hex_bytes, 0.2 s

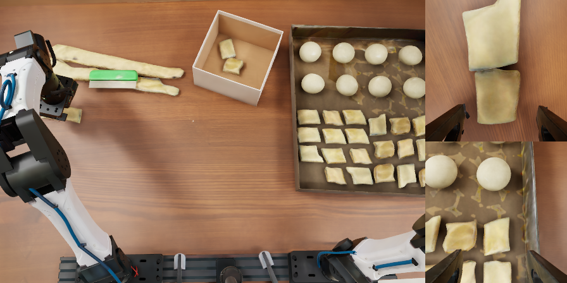R 549 794 287, 0 77 64, 100 0 0, 51. L -393 874 359, -11 99 0, 20 2 98, 56. Camera 919, -1 96 29, 100 1 0

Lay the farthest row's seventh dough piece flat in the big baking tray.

8008008008008008007137D87C09098407D8807672
